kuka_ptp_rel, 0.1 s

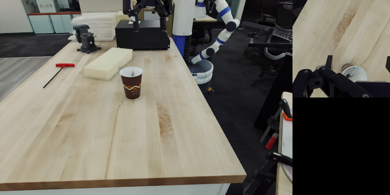R joints 4 15 9 -95 13 99 33, 565 187 263, -23 22 -95, 42 90 10, 88. Camera 277 619 385, 48 -67 -56, -82 -57 -2

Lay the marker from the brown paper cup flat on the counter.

PTP_REL {A1 -0.07, A2 3.23, A3 -0.33, A4 3.70, A5 0.06, A6 -1.13, A7 1.79}
